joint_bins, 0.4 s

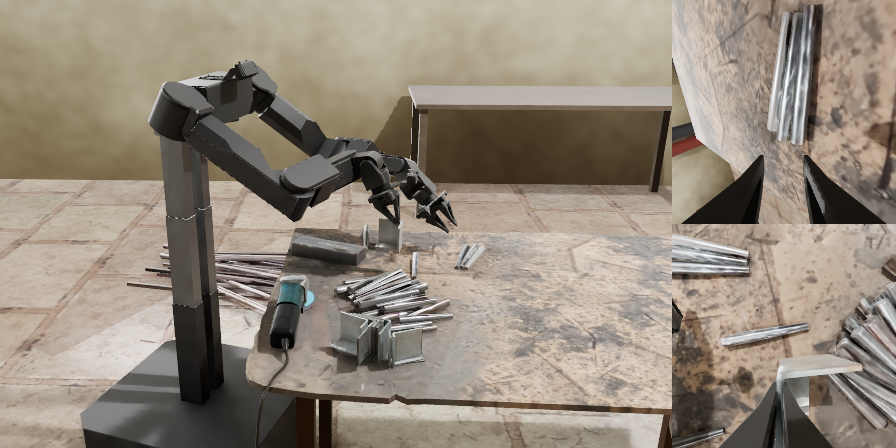R joints -60 3 79 -80 -48 -72 75, 520 33 152, 44 1 -90, 1 -100 -1, 4. L joints 46 -23 -38 63 -26 -45 -30, 641 212 85, 70 -2 -71, -71 -2 -70, 30. Camera 969 -1739 804, -31 89 -34, 94 33 0

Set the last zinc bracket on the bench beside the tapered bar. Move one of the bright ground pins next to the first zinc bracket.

150 110 120 160 127 148 97 0 130 127 126 125 127 129 133 81
